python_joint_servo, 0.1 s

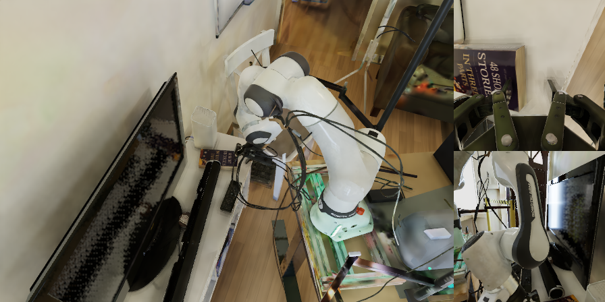R joints -37 49 -18 -124 117 150 -60, 407 273 26, 9 41 -91, -16 -89 -42, 55. Camera -472 417 1223, 62 -5 -79, -8 -100 0
arm.servo_j([-0.643, 0.855, -0.315, -2.159, 2.050, 2.617, -1.053])
arm.gripper.move(0.055)

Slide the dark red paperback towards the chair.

arm.servo_j([-0.660, 0.848, -0.327, -2.219, 2.052, 2.590, -1.084])
